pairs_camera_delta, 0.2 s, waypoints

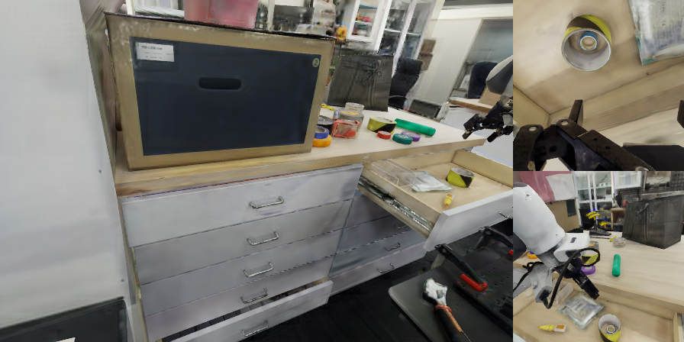R 833 -119 944, -5 62 78, -99 -13 3, 85. Camera 311, 10 -88 -47

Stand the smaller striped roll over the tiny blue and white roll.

position x=+1 y=-1 z=+3 rotation rx=+0.1 ry=-0.1 rz=-0.1
